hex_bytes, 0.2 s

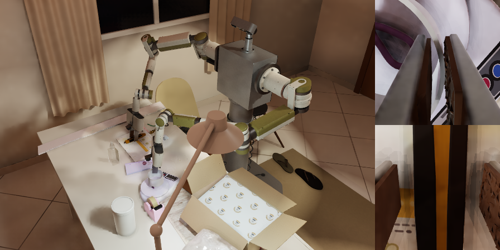R -332 1270 1720, -13 99 -11, -62 0 78, 42. L -167 1189 1329, -14 99 -2, -17 -1 99, 6. Camera 1292, 0 56 83, 100 0 0

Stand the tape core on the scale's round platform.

80080080080080080083A7FC80381A8018007FBFFF
